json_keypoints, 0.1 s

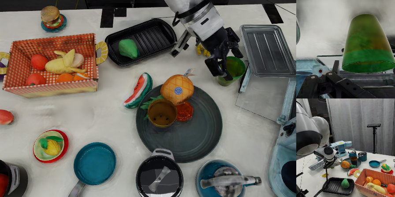R 584 220 77, 37 65 -67, -87 50 0, 88. Camera 954 -43 617, -45 0 -89, 0 100 -1
{"arm": {"points": [539.7, 142.1, 156.7, 631.1, 192.7, 76.6, 537.6, 246.8, 76.9]}}

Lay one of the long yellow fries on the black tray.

{"arm": {"points": [539.6, 140.7, 158.8, 630.8, 190.7, 78.3, 537.4, 245.0, 78.5]}}
